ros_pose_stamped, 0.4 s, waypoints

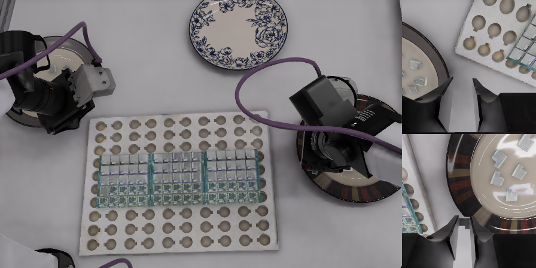R 250 -135 71, 35 3 -94, -7 -100 -6, 16. L 326 329 84, 23 -31 -92, -89 -45 -7, 25. Camera -2 5 854, 36 9 -93, 4 -100 -8
right_pose: {position: {x: 0.2498, y: -0.1346, z: 0.0706}, orientation: {x: -0.983, y: 0.042, z: -0.176, w: 0.021}}
right_gripper: {position: 0.0161}
left_pose: {position: {x: 0.3257, y: 0.3292, z: 0.0837}, orientation: {x: 0.830, y: -0.520, z: 0.185, w: 0.073}}
left_gripper: {position: 0.0247}

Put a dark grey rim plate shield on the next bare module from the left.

right_pose: {position: {x: 0.2270, y: -0.0430, z: 0.0649}, orientation: {x: -0.985, y: -0.019, z: -0.173, w: -0.001}}
right_gripper: {position: 0.0103}
left_pose: {position: {x: 0.4279, y: 0.4004, z: 0.0539}, orientation: {x: 0.919, y: -0.351, z: 0.166, w: 0.069}}
left_gripper: {position: 0.0314}
